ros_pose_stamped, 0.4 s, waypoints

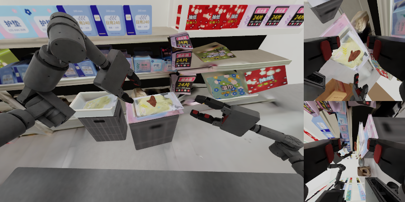R 603 -268 570, 52 85 -3, -2 -3 -100, 106. L 671 133 627, 48 -22 -85, 75 -39 53, 106. Base. Camera 133 3 1051, 73 2 -68, 2 -100 0
right_pose: {position: {x: 0.6034, y: -0.2676, z: 0.5701}, orientation: {x: -0.691, y: 0.196, z: -0.189, w: 0.670}}
right_gripper: {position: 0.1060}
left_pose: {position: {x: 0.6713, y: 0.1332, z: 0.6275}, orientation: {x: 0.819, y: 0.502, z: 0.153, w: 0.231}}
left_gripper: {position: 0.1060}
base: {forward: 0.0000, left: 0.0000, turn_left: 0.000}

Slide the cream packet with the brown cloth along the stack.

right_pose: {position: {x: 0.6269, y: -0.2557, z: 0.5598}, orientation: {x: -0.675, y: 0.178, z: -0.177, w: 0.694}}
left_pose: {position: {x: 0.6724, y: 0.1408, z: 0.6074}, orientation: {x: 0.817, y: 0.507, z: 0.155, w: 0.229}}
base: {forward: 0.0001, left: -0.0002, turn_left: -0.001}
